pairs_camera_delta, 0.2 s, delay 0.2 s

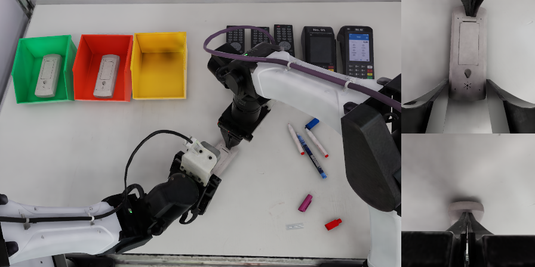R 72 22 730, 1 44 90, 79 55 -28, 0. L 3 102 706, 52 -38 77, 80 53 -27, 49. Camera 703, -4 -42 -91

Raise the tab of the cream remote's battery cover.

R: position x=-9 y=+5 z=-9 rotation rx=+0.2 ry=+0.0 rz=-0.6 | L: position x=-2 y=+2 z=+2 rotation rx=-0.5 ry=-1.0 rz=+0.3 grip=-19
